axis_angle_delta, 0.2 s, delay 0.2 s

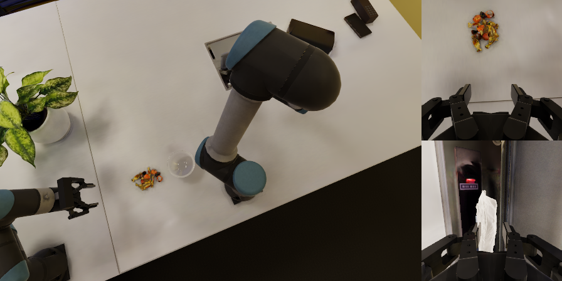R 494 -733 44, 55 -2 -83, 83 -2 55, 32. L 174 129 139, -4 -38 -92, -100 9 0, 60. Camera -19 -266 941, 26 -11 -96, -39 -92 0

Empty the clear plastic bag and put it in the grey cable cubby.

right position: 1.1 0.1 -1.8; rotation: 0.45 0.88 0.17 0.2; gripper: 0.0
left position: 0.0 0.0 0.0; rotation: 0.58 0.26 -0.77 0.1; gripper: 6.0
